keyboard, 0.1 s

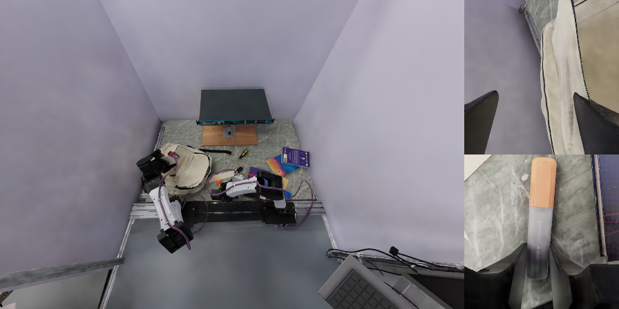R 40 954 300, 28 74 61, 91 -1 -41, 23. L -397 760 428, -3 38 92, 59 75 -29, 80. Camera 975, 2 86 51, 100 -3 0

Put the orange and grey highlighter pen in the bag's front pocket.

R> r14 x23 L> x1
